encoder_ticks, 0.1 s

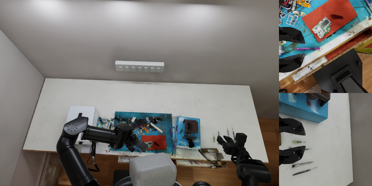R joints 32 -40 -46 -126 -54 65 9, 369 -491 138, 67 4 -74, 1 -100 -5, 31. L joints 89 140 58 -125 26 44 -39, 292 84 35, -13 -16 -98, -85 52 3, 29. Camera 65 32 1353, 45 3 -90, 5 -100 -1
2413,1595,1527,612,1433,2790,2145,31,3057,3645,2713,631,2343,2554,1605,29

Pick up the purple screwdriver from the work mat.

2413,1595,1527,612,1433,2790,2145,32,3077,3651,2710,655,2339,2545,1615,29
